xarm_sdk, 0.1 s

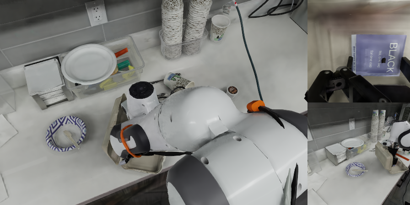R 425 -56 9, -1 2 -100, -70 72 2, 76. Camera 99 131 907, 42 -31 -85, -58 -81 0
arm.set_servo_cartesian([425.1, -56.4, 9.2, 178.7, 0.6, -135.8])
arm.set_gripper_position(733)

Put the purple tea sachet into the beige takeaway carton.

arm.set_servo_cartesian([418.7, -63.5, 12.1, 179.8, -0.2, -134.8])
arm.set_gripper_position(349)
